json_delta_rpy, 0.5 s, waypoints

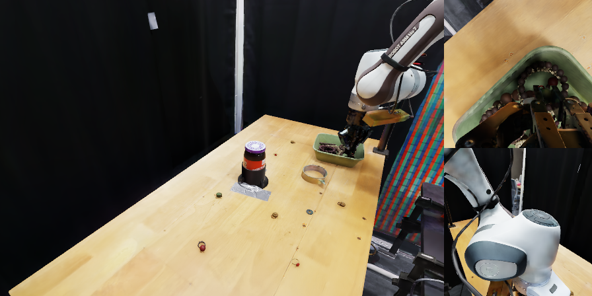R 445 -201 54, -1 -1 -100, 57 82 -2, 16. Camera 357 658 484, 55 -67 -50, -78 -63 -1

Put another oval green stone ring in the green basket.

{"arm": {"position": {"x": -2.5, "y": 2.1, "z": -5.5}, "rotation": {"roll": 0.8, "pitch": -1.1, "yaw": 0.8}, "grip": 0.00}}
